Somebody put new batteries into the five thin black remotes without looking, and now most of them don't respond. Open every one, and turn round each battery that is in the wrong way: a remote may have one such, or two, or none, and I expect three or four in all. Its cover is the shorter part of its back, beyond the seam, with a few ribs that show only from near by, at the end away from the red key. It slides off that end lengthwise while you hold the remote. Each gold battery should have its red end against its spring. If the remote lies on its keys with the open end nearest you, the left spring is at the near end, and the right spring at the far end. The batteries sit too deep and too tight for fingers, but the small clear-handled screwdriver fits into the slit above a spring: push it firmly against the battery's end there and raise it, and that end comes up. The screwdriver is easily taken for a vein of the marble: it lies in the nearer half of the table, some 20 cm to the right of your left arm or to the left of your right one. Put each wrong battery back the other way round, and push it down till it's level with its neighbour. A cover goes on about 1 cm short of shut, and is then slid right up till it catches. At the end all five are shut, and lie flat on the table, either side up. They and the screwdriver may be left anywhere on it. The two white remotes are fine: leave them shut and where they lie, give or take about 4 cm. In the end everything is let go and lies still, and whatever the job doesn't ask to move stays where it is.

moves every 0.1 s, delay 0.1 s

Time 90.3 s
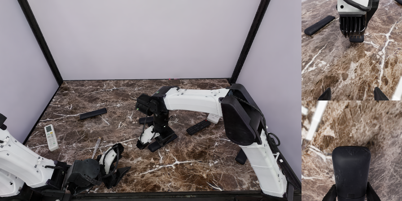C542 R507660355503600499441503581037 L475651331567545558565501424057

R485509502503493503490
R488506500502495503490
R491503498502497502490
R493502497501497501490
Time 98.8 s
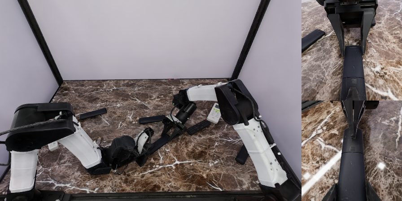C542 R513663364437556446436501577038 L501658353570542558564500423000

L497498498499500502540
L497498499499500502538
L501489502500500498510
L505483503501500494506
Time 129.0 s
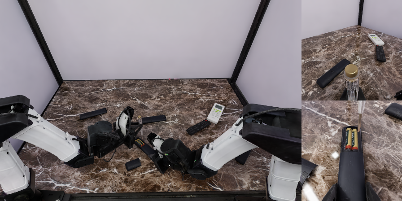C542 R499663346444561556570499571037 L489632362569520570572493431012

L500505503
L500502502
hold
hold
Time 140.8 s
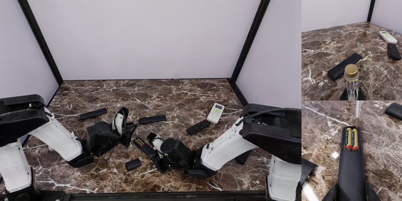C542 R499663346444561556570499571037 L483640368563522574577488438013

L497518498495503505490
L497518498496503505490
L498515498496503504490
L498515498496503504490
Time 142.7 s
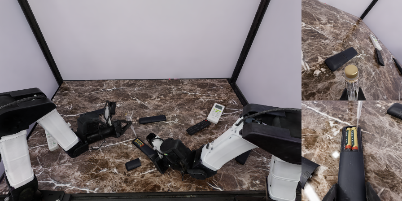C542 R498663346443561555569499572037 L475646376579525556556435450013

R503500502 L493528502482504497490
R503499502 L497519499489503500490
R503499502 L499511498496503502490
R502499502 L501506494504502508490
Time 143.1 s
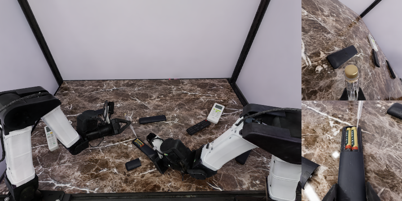C542 R498663346443561555569499572037 L474648377581525553551426456013

R503500502 L503502491509502512490
R503499502 L505498489515501516490
R502499502 L506495487519500518490
R503500502 L507493487521501518490
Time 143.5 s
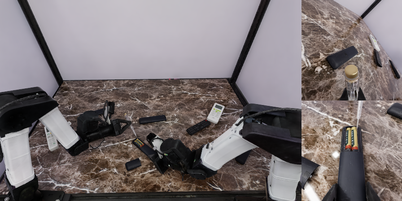C542 R498663346443561555569499572037 L475646376578526557558435451013

R503500502 L508492487522501517490
R503500502 L509488488523501516490
R503500502 L510485488524501515490
R503499502 L509480490524500514490
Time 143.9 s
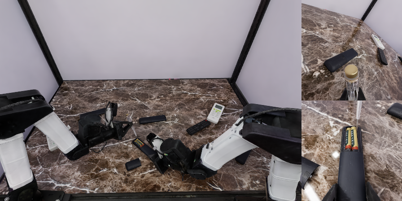C542 R498663346443561555569499572037 L478643372574524563566454441013

R503499502 L509474492524500513490
R503500502 L509468493521501512490
R503500502 L510461495519502510490
R503500502 L508463498515502505490
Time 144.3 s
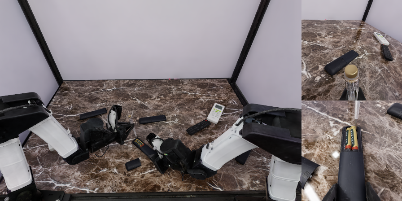C542 R498663346443561555569499572037 L479641368570525567571474435012

R503499502 L507466502513502501490
R503500502 L508469505510502497490
R503500502 L508470506509501495490
R503500502 L507470506509501495490
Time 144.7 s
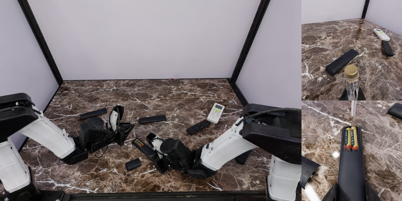C542 R498663345443561555569499573037 L479640367570526567572480433013

R503500502 L507470506509501495490
R503499502 L507471506508501494490
R503500502 L506472506508500494490
R503500503 L506472507507500493490
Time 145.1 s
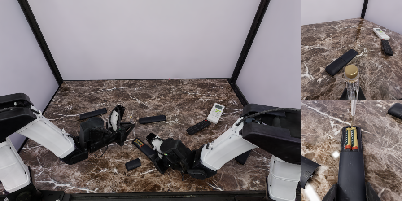C542 R498663345443561555569499573037 L480639367570526566571482432013

R503500502 L506473507507499493490
R503499502 L505475506506499493490
R503499502 L504477506505499493490
R503500502 L508481500502503492490
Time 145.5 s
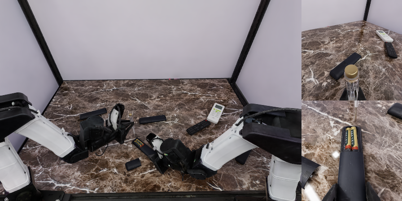C542 R498663345443561555569499572037 L478637370566524571575487435013

R503500502 L511484495501505491490
R503500502 L511489494500506493490
R503500502 L508495493498505495490
R503499502 L507500494497504497490
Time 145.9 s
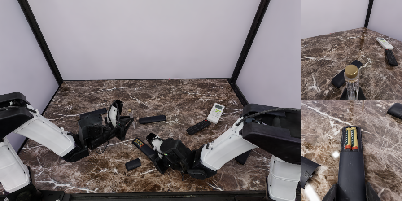C542 R498663345443561555569499572037 L480632370568518571573485433013

R503499502 L505502495497503498490
R503499502 L503502497
R503499502 L501502498
R503499502 L500503499
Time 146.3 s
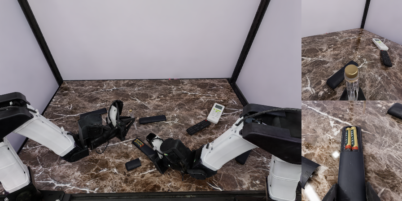C542 R498663345443561555569499572037 L481632369570517569571482432013

R503500502 L500502500
R503499502 L499502500
R503497502500502500521 L498507499498499504490
R503494502500502500521 L496512499495499507490
R509495499500503499520 L493515497490499512490
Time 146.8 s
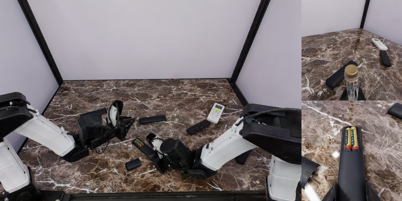C542 R499664345444563555569498572055 L481633369570519569571482432013

R511493497500503499500 L490516496486498516490
R519484491502502501500 L488512495482497518490
R526475487503502503500 L485514494479497521490
R532471484504502505500 L481520493475496524490
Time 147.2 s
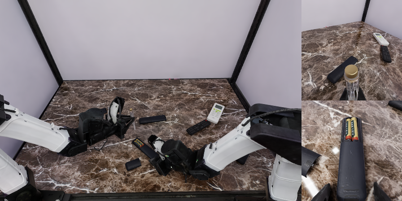C542 R504664340447567552568498573057 L480629369568531567573481434013

R531467487506503508500 L477526491472495526490
R529467490507503510500 L473531489468494528490
R527464493509504512500 L468533488466493529490
R524463496509504514500 L463534485462492530490
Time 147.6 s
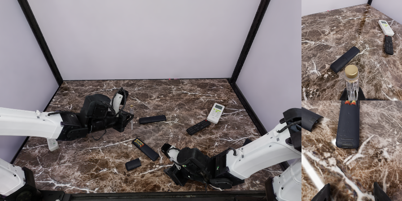C542 R519664330450572548565495576057 L479627369558555560578481441013

R520460497510505516500 L459536482459491531490
R508459503510505519500 L453543478454489533490
R497457507510505521500 L447549473450488535490
R486458514510506521500 L441553470448486534490
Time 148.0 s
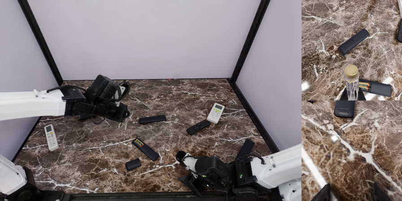C542 R531663324450572547563493578057 L473629370540582542587480455013

R481458517509507521500 L438550469447485533490
R477458518509507521500 L436551468450484529490
R477458519509507521500 L435550467453485527490
R476457519509507522500 L436550464461487522490
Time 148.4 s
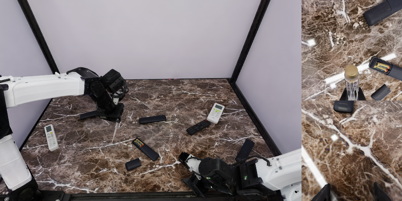C542 R532663324450573547562493578057 L459642369515599508596487477013

R476457519509507522500 L440546465468489518490
R476458518509506521500 L448541465477493513490
R477463515508505519500 L451542462481495511490
R479470512506503517500 L461539463484498509490
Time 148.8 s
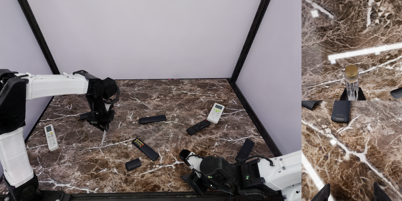C542 R531659326448568552566493575057 L445653364504599488599495490013

R480475508504502515500 L472533470488500507490
R482478506503501513500 L482524477491501505490
R485482504503500510500 L485520480491502505490
R488486503502500508500 L486516481491502505490
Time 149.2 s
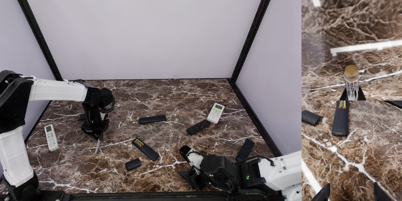C542 R528655328444562555568496573057 L441659360502599485600497492013

R491489502501499506500 L486513481491502505490
R493493501501499504500 L485513480490502505490
R496496500 L484512479490502506490
R497499499 L484512479490502506490
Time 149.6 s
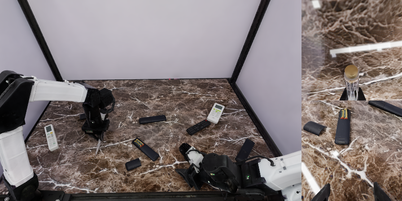C542 R526652329441558556568499573057 L442660361503599486600496492013

L484512478490502506490
R500502499 L486510481491502505490
R500502499 L490505486493501504490
R500502499 L494500492495501503490
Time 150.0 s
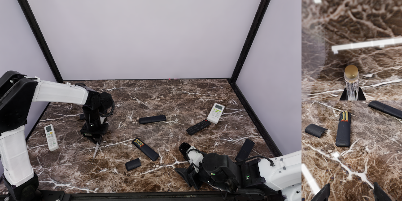C542 R525652329440557556568499573057 L439663357499598480600499490013

L497499495497500502490
L499499497
L500498500
L501498502
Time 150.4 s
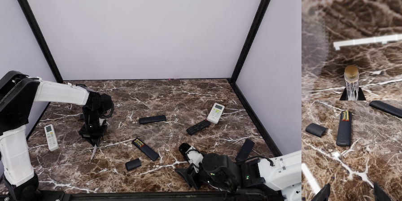C542 R525653328440558556568499574057 L437663355497597476599501490013

L502498502
L502498503
L502499503
L502499503
L502499503
L502499503
L502499503
L502499502
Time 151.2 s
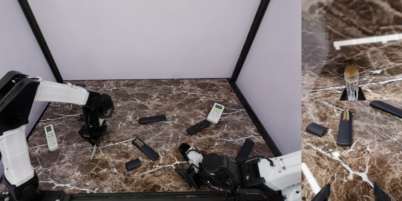C542 R525653328440558555567499574057 L438663356497597476600501490013

hold
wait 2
L501500501501500499516
L501500501501500499516
L501500501501500499514
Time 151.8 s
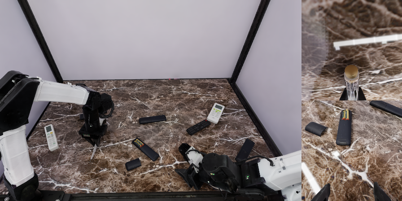C542 R525653328440558555567499574057 L438663356497597477600501490027

hold
hold
hold
L497489495498505501500
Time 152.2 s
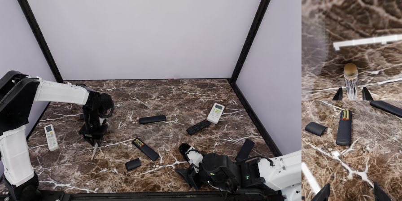C542 R525653328440558555567499574057 L438663356498597477600500490027

L494479490495511501500
L505470494496528499500
L518463501498544495500
L531467505499557493500
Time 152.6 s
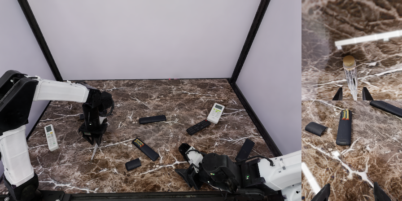C542 R525653328440558555567499574057 L440657357497597476597497475027

L535475503498565494500
L532488500495569497500
L529498499493570500500
L528500500492571500500
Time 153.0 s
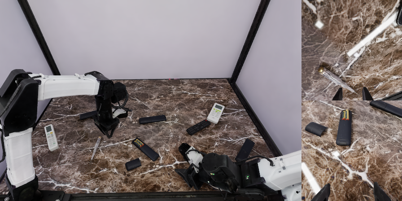C542 R525653328440558555567499574057 L455650360493598482564491424027

L529500501492571500500
L529500501492572500500
L529501501492572501500
L529504501491571502500
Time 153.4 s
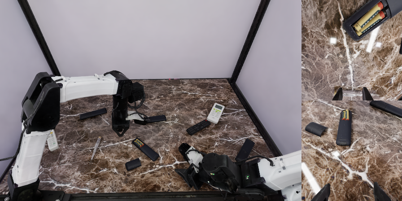C542 R525653328440558555567499574057 L468649362488598486505487401027

L529506502491569503500
L527511503493559503500
L524514502494550503500
L514517500495535504500
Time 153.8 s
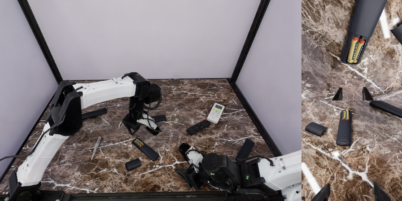C542 R525653328440558555567499574057 L480651364484598492450485415027

L508520498496524505500
L499516496497515506500
L495511496498510506500
L495505496498507505500
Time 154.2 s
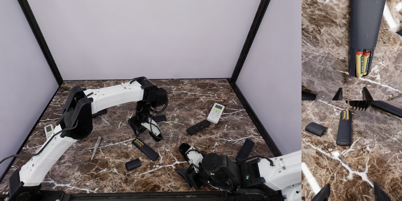C542 R525653328440558555567499574057 L483655365482598493437483424027

L495503497499506504500
L495504496499505504500
L495504496499504504500
L495505496498503504500
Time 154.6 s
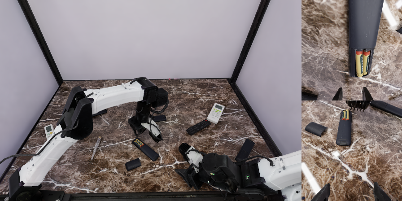C542 R525653328440558555567499574057 L483655365482598494435483426027

L495505496498502504500
L496504497499501503500
hold
L501498500
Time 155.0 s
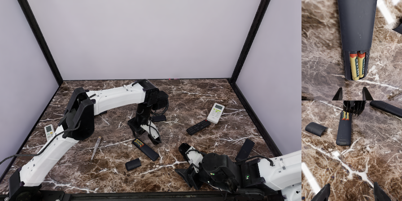C542 R525653328440558555567499574057 L482657364478597493434479428027

L501498500
L501498500
L501498501
L501498501
L501498501
L501498501
L501498501
L501498501
L501498501
hold
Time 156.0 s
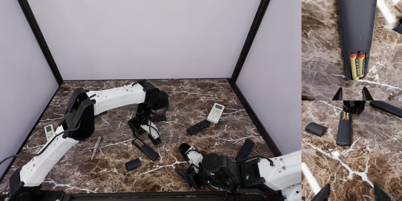C542 R525653328440558555567499574057 L482656364478597493434480428027

hold
hold
hold
L500500497498500499489
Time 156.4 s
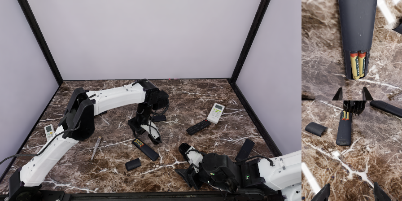C542 R525653328440558555567499574057 L482656364478597493434480428027

L501501494496499499489
L501503492495499499493
L502505491494499499500
L501507492494499499500
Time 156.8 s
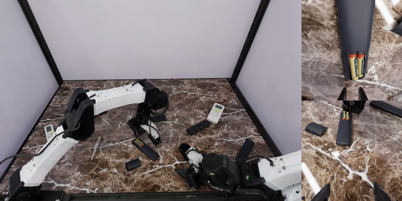C542 R525653328440558555567499574057 L482656363478597491434479428017

L501510493495499500500
L500511494496499501500
L499512495496499501500
L499513495496499502500
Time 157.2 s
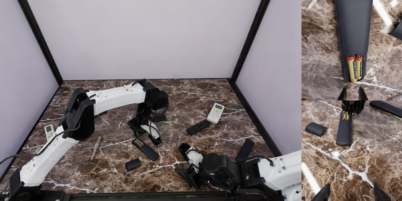C542 R525653328440558555567499574057 L483656363479597490434478428017

L499514495496500502500
L499515495496500502500
L499514495496499501500
L499512496496499501500
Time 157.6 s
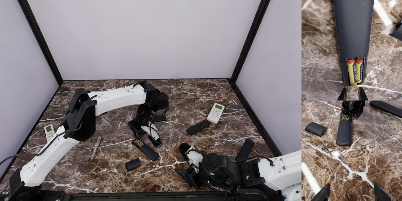C542 R525653328440558555567499574057 L482658362478597489435477428017

L500512496496499501500
L500513496496499501500
L500513496497500501500
L500512496497500501500
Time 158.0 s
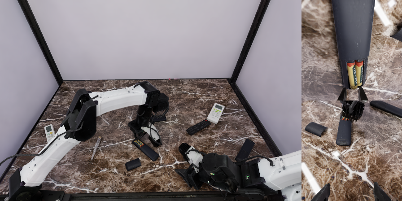C542 R525653328440558555567499574057 L482659362477597488435476428017

L500511497497500500500
L500512497497499500500
L500514497497499501500
L501515497497499501500
L501516497497499501500
L501515497497500500500
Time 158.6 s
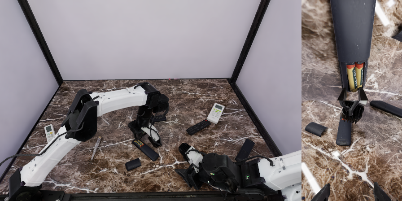C542 R525653328440558555567499574057 L482661362476596487435474428017

L502512498
L502512498
L502513498
L502514498
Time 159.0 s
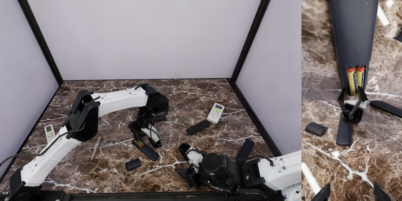C542 R525653328440558555567499574057 L482661362476596487435475428017

L501515497497499500500
L500516497497499501500
L500517497497499501500
L500516497497499501500
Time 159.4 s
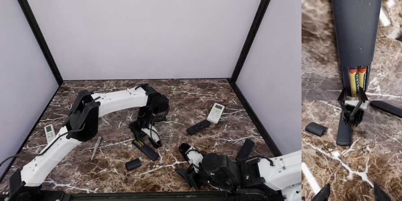C542 R525653328440558555567499574057 L482662362476596487435475428017

L500500500500500500500
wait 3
L500500500500500500495
L500500500500500500495
L500501500500500500495
L500501500500500500495
